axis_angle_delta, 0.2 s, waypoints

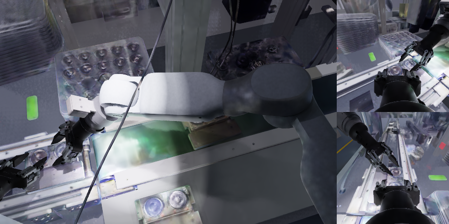R 514 297 33, 0 75 -67, 100 0 0, 63. L 510 341 49, 68 -39 -62, -49 -87 1, 54. Camera 120 76 778, 50 -15 -85, -28 -96 0

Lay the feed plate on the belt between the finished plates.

right gripper: 4.8
left position: -0.5 0.1 2.2; rotation: -0.13 -0.96 -0.24 0.5; gripper: 5.6
